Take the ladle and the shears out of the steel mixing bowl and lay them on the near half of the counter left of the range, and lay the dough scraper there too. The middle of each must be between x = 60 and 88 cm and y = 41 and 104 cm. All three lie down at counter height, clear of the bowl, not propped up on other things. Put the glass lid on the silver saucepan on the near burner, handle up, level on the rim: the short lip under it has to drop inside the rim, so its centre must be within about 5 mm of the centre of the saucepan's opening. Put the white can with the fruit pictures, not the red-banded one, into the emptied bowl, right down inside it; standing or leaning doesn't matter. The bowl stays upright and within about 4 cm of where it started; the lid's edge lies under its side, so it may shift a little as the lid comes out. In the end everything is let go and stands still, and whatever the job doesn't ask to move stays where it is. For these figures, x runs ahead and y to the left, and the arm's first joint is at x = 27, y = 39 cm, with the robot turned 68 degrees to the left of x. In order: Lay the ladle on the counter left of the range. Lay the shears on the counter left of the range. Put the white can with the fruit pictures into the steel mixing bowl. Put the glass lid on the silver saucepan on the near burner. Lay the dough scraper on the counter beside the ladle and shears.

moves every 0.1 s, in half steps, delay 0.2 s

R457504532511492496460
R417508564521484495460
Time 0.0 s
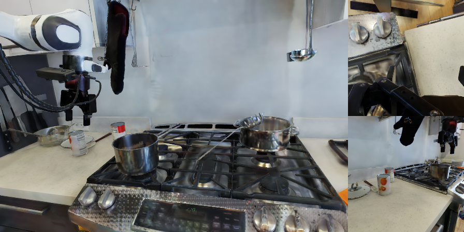C515 R418548425484598492415491552088e379473321

R377512590529476492461
R358514597534474490471
R355514598536476491480
R361512596536476491489
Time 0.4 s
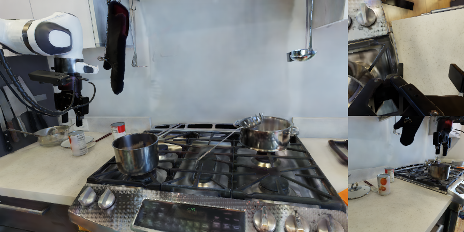C515 R404550437488599502409488540057e379473321

R365512596536478491500
R367512597536478491500
R364514602535476493500
R362518606534476495500
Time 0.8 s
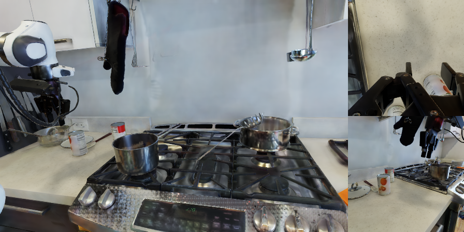C515 R382551452492598519404488525046e378474321

R361518607532476494500
R361520612531476495500
R361518614532476494500
R361514618532474494500
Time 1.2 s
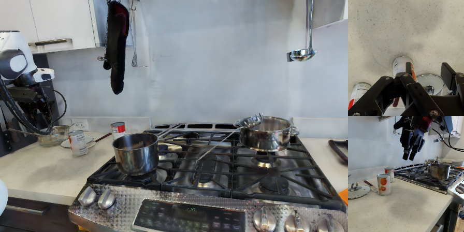C515 R361554466493593536401489509046e377473326

R361514623530476493500
R361516627530476495500
R364520633526478497500
R372522631520482501500
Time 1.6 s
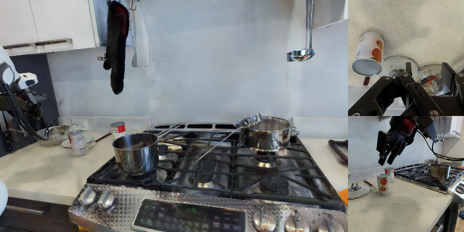C515 R341556480493586551400496494046e379472339

R404516608513488506500
R401516614513488509500
R392516623514488507500
R392518614513488506500
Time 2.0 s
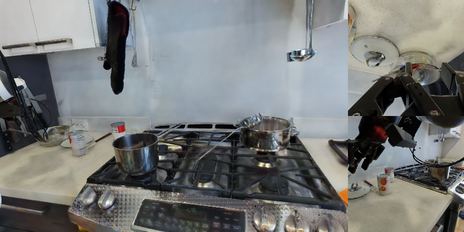C515 R325560493492581558401501485046e383475359

R399524599508492506500
R437520573503496504500
R466510550
R488500534
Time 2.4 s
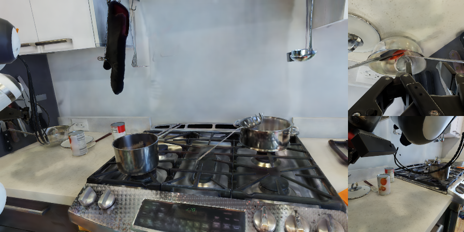C515 R311563505486577562402500479046e388480376

R497492523
R501490516
R500492513
R499496511
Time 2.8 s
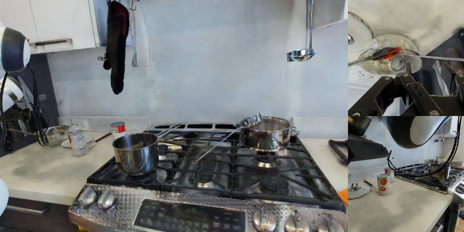C515 R310564508486577562402499479046e389483381

R498500508
R500502504
hold
hold
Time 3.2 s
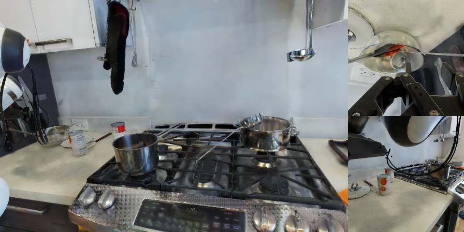C515 R310563509487577563402500480046e388484382

hold
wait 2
R491502509492512503500
R484508519483524507500
R472510529475534510500
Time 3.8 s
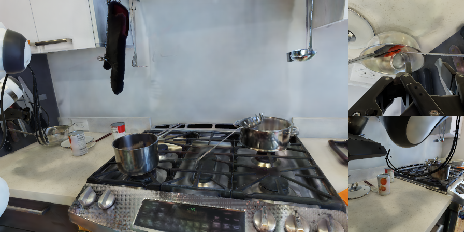C515 R310563510488577563402500481046e388485383

R462516535469536513500
R459518538468538515500
R457522541465540516500
R458522544464540518500
